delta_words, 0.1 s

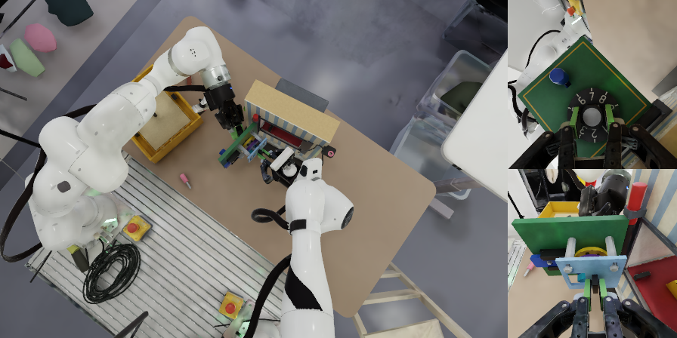R 26 1063 194, -64 50 59, 68 0 74, 9. L -56 1077 263, 36 31 -88, 42 79 45, 33. Camera 1267, 0 99 14, 100 0 0

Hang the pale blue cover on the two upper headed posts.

R up 3 near 1 tipaway 0 close 9 L right 0 close 32
